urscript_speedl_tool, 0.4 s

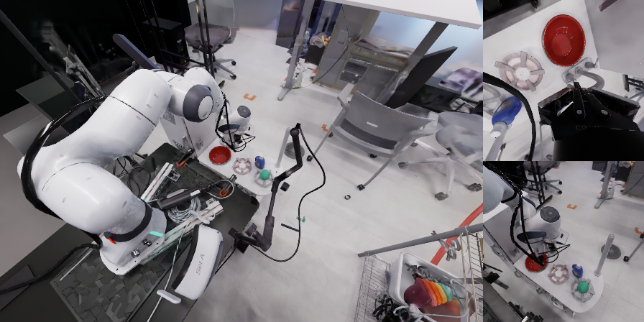R -39 892 779, -16 94 30, -47 -34 81, 0. Camera 1035, 1 83 56, 100 -1 0

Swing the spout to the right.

speedl(in_tool([-0.034, 0.008, 0.004, 0.02, 0.01, -0.08]), a=5)
rq_move(255)
